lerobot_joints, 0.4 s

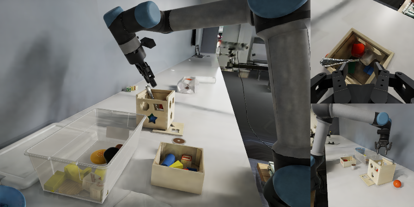R joints -201 -72 79 -81 -121 127, 527 -191 201, -41 -40 -82, -61 79 -8, 51. Camera 302 620 361, 23 -93 -29, -96 -26 7
{"j1.pos": -200.6, "j2.pos": -71.6, "j3.pos": 78.7, "j4.pos": -81.0, "j5.pos": -121.1, "j6.pos": 127.5, "grip.pos": 61}

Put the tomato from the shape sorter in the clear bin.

{"j1.pos": -201.5, "j2.pos": -69.9, "j3.pos": 76.9, "j4.pos": -80.2, "j5.pos": -121.6, "j6.pos": 128.4, "grip.pos": 61}
